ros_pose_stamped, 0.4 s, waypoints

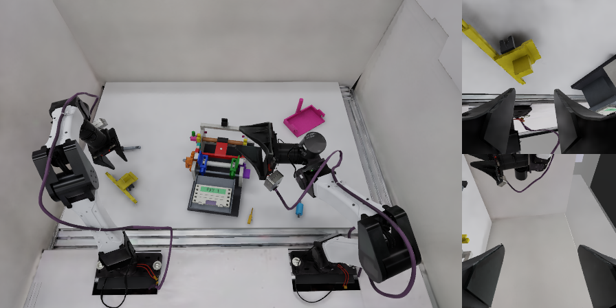R 266 -49 310, 1 100 8, -1 -8 100, 86. L 321 372 112, 1 -27 -96, 47 -85 24, 47. Camera -170 -14 946, 53 -1 -85, -1 -100 0
right_pose: {position: {x: 0.2659, y: -0.0491, z: 0.3096}, orientation: {x: 0.000, y: 0.679, z: 0.734, w: 0.005}}
right_gripper: {position: 0.0856}
left_pose: {position: {x: 0.3209, y: 0.3721, z: 0.1116}, orientation: {x: 0.961, y: 0.240, z: -0.029, w: 0.134}}
left_gripper: {position: 0.0475}

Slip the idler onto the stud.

right_pose: {position: {x: 0.2747, y: -0.0524, z: 0.2769}, orientation: {x: 0.051, y: 0.690, z: 0.722, w: -0.010}}
right_gripper: {position: 0.0868}
left_pose: {position: {x: 0.2886, y: 0.4218, z: 0.1083}, orientation: {x: 0.991, y: 0.109, z: 0.024, w: 0.071}}
left_gripper: {position: 0.0477}
